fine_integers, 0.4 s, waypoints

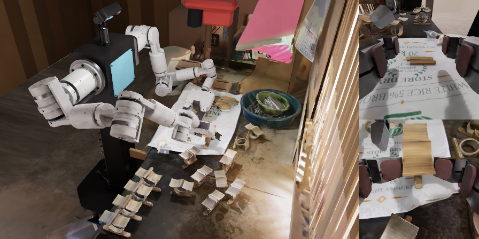R 497 121 94, 6 67 -74, 100 -10 -1, 24. L 355 195 85, -5 -96 -28, -100 6 -1, 101. Camera 826 -1243 1161, -28 78 -56, 94 34 0
49659,12062,9376,-18853,-17100,-7255,2417,35490,19450,8472,13625,-14501,10329,10101

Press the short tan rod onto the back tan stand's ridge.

49740,12013,9360,-18915,-17036,-7257,1348,35093,17598,6632,13192,-14143,10448,10094
